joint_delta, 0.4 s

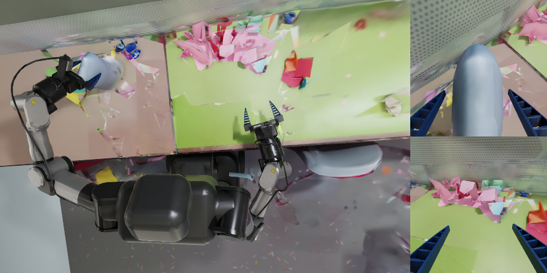R joints 30 -13 -30 -131 96 -46 32, 333 -321 150, 92 26 -30, 28 -96 3, 101. L joints -29 74 -4 -78 -82 -65 -53, 505 402 218, 59 -37 -72, -53 -85 0, 101. Camera 303 -211 1168, -9 12 -99, -1 -99 -12

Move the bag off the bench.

L497498497501498501500460
